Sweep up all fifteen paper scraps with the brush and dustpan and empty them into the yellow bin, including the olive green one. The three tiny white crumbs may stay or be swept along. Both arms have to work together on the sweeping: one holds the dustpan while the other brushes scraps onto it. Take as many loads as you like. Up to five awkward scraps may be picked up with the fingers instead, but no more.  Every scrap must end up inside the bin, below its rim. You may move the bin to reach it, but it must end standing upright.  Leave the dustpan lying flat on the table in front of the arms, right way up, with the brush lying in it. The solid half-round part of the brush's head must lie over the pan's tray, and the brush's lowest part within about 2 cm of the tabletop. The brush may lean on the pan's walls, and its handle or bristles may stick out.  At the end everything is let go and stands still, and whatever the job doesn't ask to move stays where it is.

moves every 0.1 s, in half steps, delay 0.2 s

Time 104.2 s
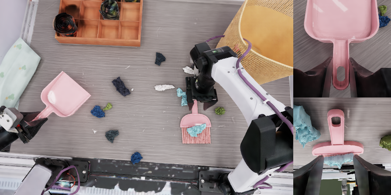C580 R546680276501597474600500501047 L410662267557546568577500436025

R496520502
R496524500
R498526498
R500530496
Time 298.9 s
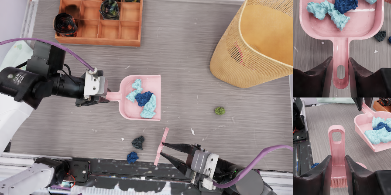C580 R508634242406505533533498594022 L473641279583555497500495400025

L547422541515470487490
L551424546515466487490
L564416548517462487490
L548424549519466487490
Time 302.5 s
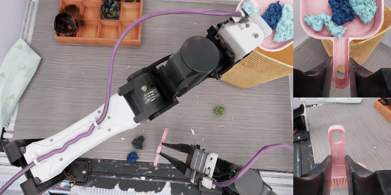C580 R507634242406505533533499595022 L552599305581512558558503418025

L534446554537484485490
L532440550539484487490
L521440543535484485490
L515440537535482489490
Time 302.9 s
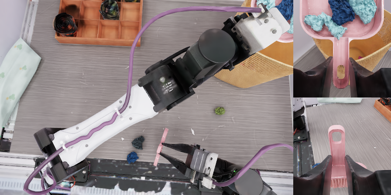C580 R507634242406505533533499595022 L560601310581507558557512419025

L508440533537482491490
L506438534537482491490
L500442530531482490490
L500446532531482490490
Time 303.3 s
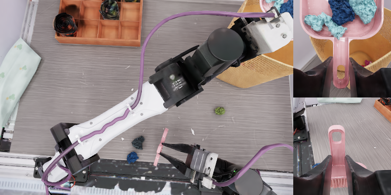C580 R507634242406505533533499595022 L563601312581505558556522420025

L500446532531482490490
L502446532535482491490
L502446530533482492490
L498444526565480517490
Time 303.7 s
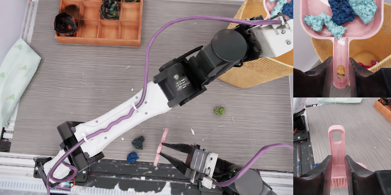C580 R507634242406505533533499595022 L565602314581504558554531422025

L494440525597480541490
L490436523625478563490
L489438521640478576490
L488448523646474584490
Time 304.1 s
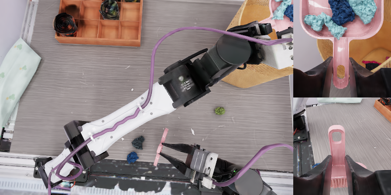C580 R507634242406505533533499595022 L566602314582503558543563435025

L484450525649474588490
L478440524653474585490
L476430522654474583490
L475424518618476554490
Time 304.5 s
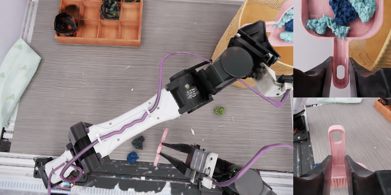C580 R507634242406505533533499595022 L568605315582506557501599488025

L471408516582478524490
L469420514548480503490
L467426516531480490490
L465428519523482484490
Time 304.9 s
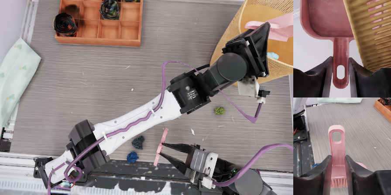C580 R507634242406505533533499595022 L569605314582504557474591531025

L465430519517482481490
L467434516515484481490
L473442512511486481490
L476450508507490483490
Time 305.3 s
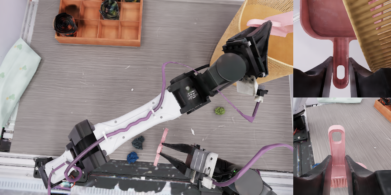C580 R507634242406505533533499595022 L569602315580501560472589536025

L482460505505494486490
L488470501503498490490
L492478499502500494490
L496488498
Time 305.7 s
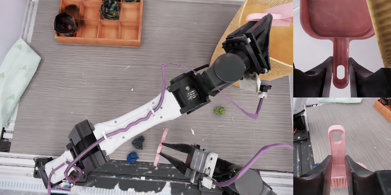C580 R507634242406505533533499595022 L566597316577494563476589538025

hold
L502508502
L504512502
L504512502
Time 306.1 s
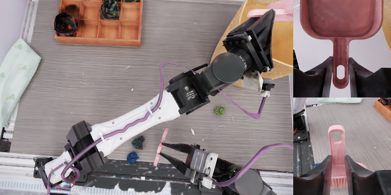C580 R507634242406505533533499595021 L565594316577491564478589539025

L506512500
L506512500
L506512500
L506512500
L504510500
L504510500
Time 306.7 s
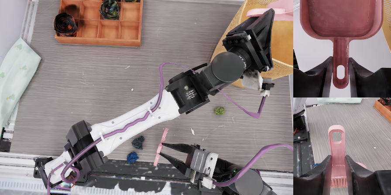C580 R507634242406505533533499595021 L565594316577491564478590538025

L504508500
L504506500
L504506500
L504504500
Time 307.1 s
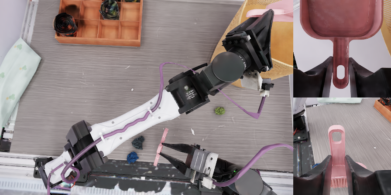C580 R507634242406505533533499595021 L565595316577493564477590538025

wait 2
L502502500464506471490
L502502500430510441490
L502500500397514413490
L502498500383516400490
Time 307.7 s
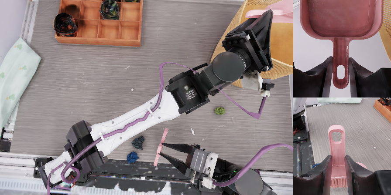C580 R507634242406505533533499595021 L565596317577494564485595528025

L504510502372516395490
L510528501366520395490
L514540501362522396490
L516546503362522396490
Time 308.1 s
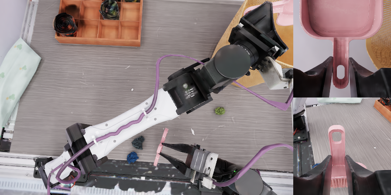C580 R507634242406505533533499595021 L563589316576489564534591475025

L493538492382516416490
L472524478405512439490
L453510457423510455490
L432468441437508460490
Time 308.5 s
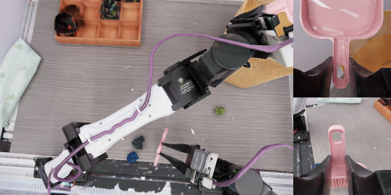C580 R507634242406505533533499595021 L563596317576494565561542433025

L417428434453506463490
L411420434464504469490
L411442438468502476490
L441476460477502488490
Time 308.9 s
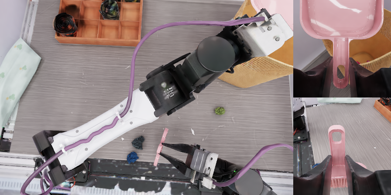C580 R507634242406505533533499595021 L552592308576500564564513424025

L447502462480502497490
L445516462484502507490
L430528453485502513490
L439510458489502511490
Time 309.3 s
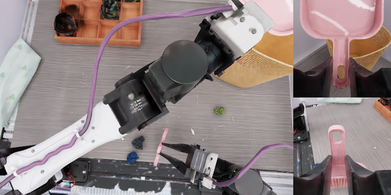C580 R507634242406505533533499595021 L543588301576502564564501423025

L433494457492504507490
L429496459495504508490
L420520454491506515490
L437522466493504515490
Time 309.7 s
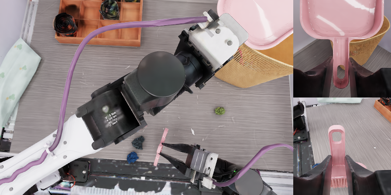C580 R507634242406505533533499595021 L533587295577508564564500423025

L436528471493508515490
L434538473493512517490
L422556470490516523490
L438544474493514521490
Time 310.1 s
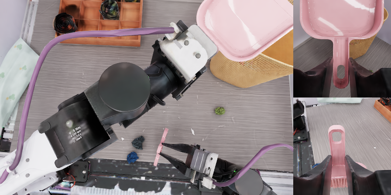C580 R507634242406505533533499595021 L522588290578514562562500422025

L442542474495518518490
L442552476495522520490
L430572479494524527490
L445562484496522524490
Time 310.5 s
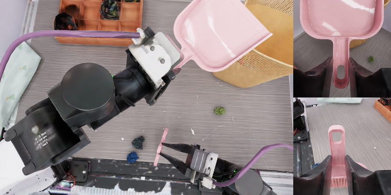C580 R507634242406505533533499595021 L511592287580521557558500419025

L448558480498526522490
L448562478498530522490
L436576479496532524490
L449564482498526522490
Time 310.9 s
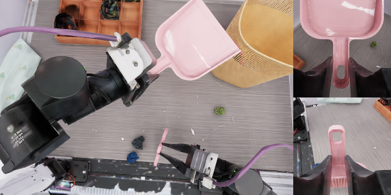C580 R507634242406505533533499595021 L501599286581529550552502415025

L452562477497530520490
L450564476495532520490
L438576474494536525490
L448564480495528520490
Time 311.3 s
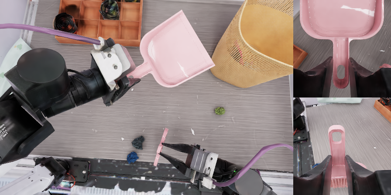C580 R507634242406505533533499595021 L492606285583537542544504410025

L450566472495532520490
L448568468493536521490
L436574469492538523490
L448564474493532519490
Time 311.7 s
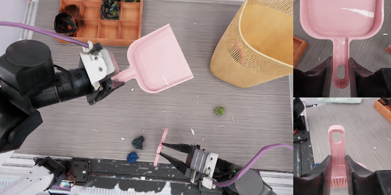C580 R507634242406505533533499595021 L482613285582545535536505407025

L452568467491534519490
L451572465489538517490
L439582466487538519490
L450570474487532515490
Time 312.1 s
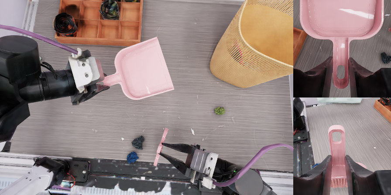C580 R507634242406505533533499595021 L472619284581553527527508404025

L455568461487536515490
L457566453489538515490
L446570450487540515490
L457556457489532511490
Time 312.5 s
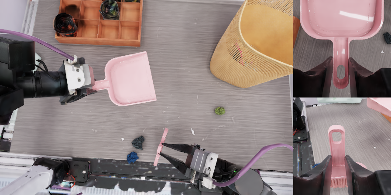C580 R507634242406505533533499595021 L463629283577562517517506402025

L462560445487534509490
L467564432487536509490
L458574425485538511490
L467564432485530509490
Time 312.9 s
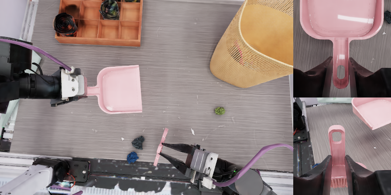C580 R507634242406505533533499595021 L455635280573568509505508400025

L472560424487530511490
L478560413489530513490
L477566397489530515490
L480550413489526511490
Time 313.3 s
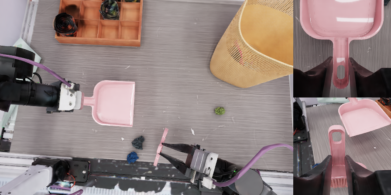C580 R507634242406505533533499595021 L450644273569572499493506400025

L484546411491526511490
L485550409489526511490
L486562393487528513490
L489548409489524509490
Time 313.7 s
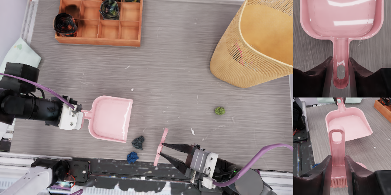C580 R507634242406505533533499595021 L447650264564576494484506402025

L496550412489522509490
L498556410487520509490
L500552420484516507490
L500556444488512507490
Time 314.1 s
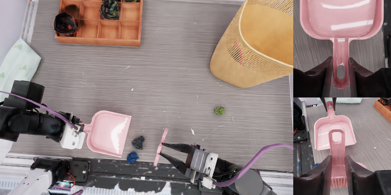C580 R507634242406505533533499595021 L446657253560579489475506403025

L502560470491506509490
L502568476489504509490
L502564478488502507490
R481510491500492502490 L499552484490500505490
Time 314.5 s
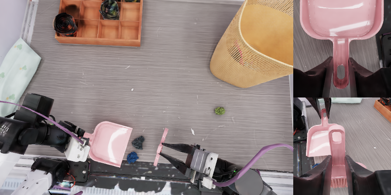C580 R507634242406505533533499595021 L446665248557581487470505405025

R467520486500484502490 L499542484490500503490
R459524481500480504490 L499536482488502503490
R469524486500484504490 L498528478486502503490
R475522484502484506490 L498524474486502503490
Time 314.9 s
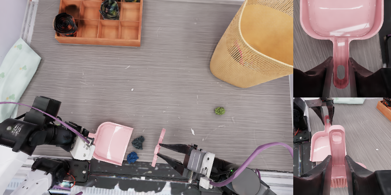C580 R504635241404505528528499596021 L446670249556582489471507405025

R479518481502484506490 L498522472484502503490
R478518479502484506490 L498524470484504503490
R480526479500486502490 L498524468482504503490
R485526481500488502490 L498522468484504501490
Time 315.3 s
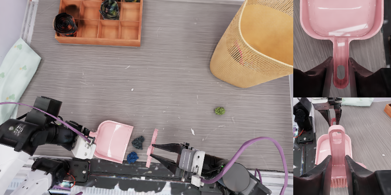C580 R500636240403503522522499597021 L446671250556582490471508405025

R487522483500488504490 L498522468484504501490
R487522483500488504490 L498522468484504501490
R489524485500488502490 L498522468484504501490
R495520484500492502490 L498520468484504501490
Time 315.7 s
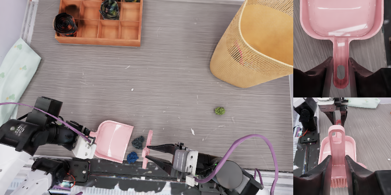C580 R497638239402502518518498598021 L447672250556582490471508405025

R499516486500494502490 L498520468484504501490
R503516486 L498518468484504501490
R505516488 L498518468484504501490
R505520488 L498516472484504503490
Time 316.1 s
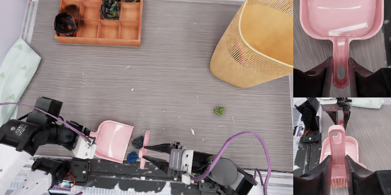C580 R495638238401502515515498599021 L446672249556582490471508405025

R505522490 L498508478488502501490
R505518490 L499502484494502500490
R504508494 L499498488
L499498490
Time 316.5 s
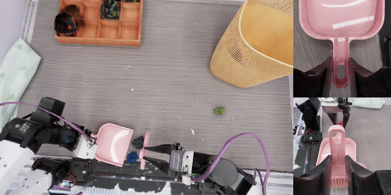C580 R496641237401502515515499599021 L446675247555582484471501404025

L502496496
L502496500
hold
hold
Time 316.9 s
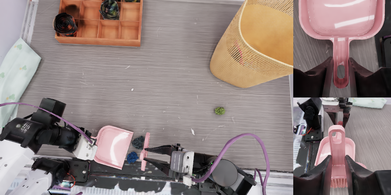C580 R496641237401501514514499599021 L446675245554582483470500405025

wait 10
R502518500 L500496504500500502490
R502532500 L499494508
R502536500 L499492508
R500528502 L499494508502500504490
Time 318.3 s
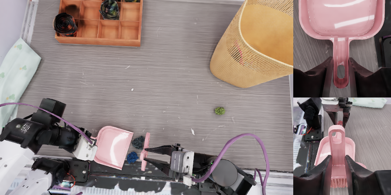C580 R497643236401502514514499599021 L446675245554582483470500405025

R498514504 L498496504
R498504504504500506490
R498498504507500508490 L496500500498498506490
R498498504504500506490 L496502502498498506490
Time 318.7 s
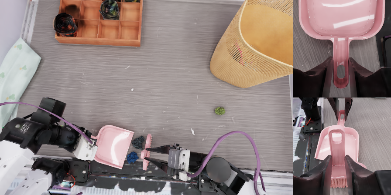C580 R497650236401505514514501599021 L447674246555582484469501405025

R498504504504500506490 L496502502498498506490
R498504504504500504490 L496504502500498506490
R500500504504500506490 L496506502
R500494502504500506490 L496508502
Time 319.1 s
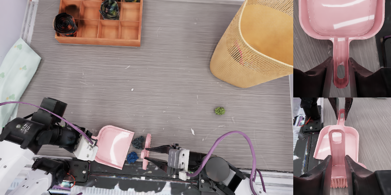C580 R496652236401505513514501599021 L447674246554583484469501405025

R500494502 L498508502
R500496502 L498508502
R500496504 L498508502
R500496504 L498508502
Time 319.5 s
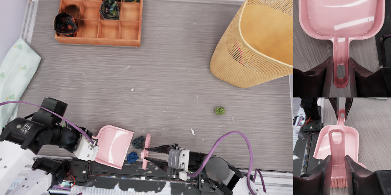C580 R496652236401503513513500599021 L446674246553583483469500405025

R500496504 L498508502
R500496502 L498508502
R500496502 L500508500
R500496502 L500506498
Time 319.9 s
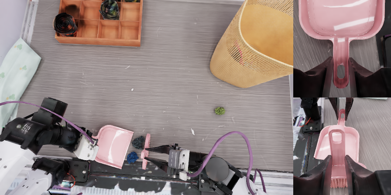C580 R496652236401503513513500599021 L446674246553584484469501405025

L500506498
L500504500
L500504500
hold
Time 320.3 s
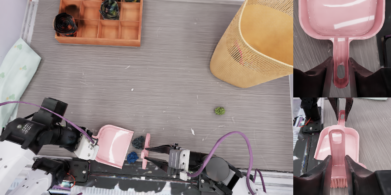C580 R496652236401503513513500599021 L446674246553584484470501405025

hold
hold
hold
R492488503504502506490
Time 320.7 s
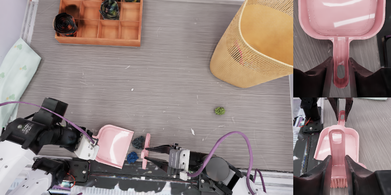C580 R496652236401503513513500599021 L446675246553584484470501405025

R482476503507504514490
R476476504507504516490
R472480502505504516490
R476486502503504512490
R478484502501504512490
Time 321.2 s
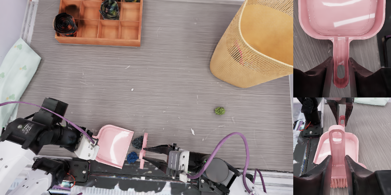C580 R494651236401499513513498599021 L446675246553584484470501405025

R480482499499502512490
R480486499495500510490
R480488503491500509490
R478488506486498507490
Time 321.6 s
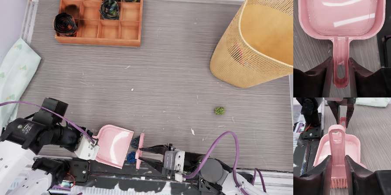C580 R492652236401496513514499599021 L446675246553584484470501405025

R477486510482498505490
R473484514480500503490
R471482520482502503490
R470482524484504503490
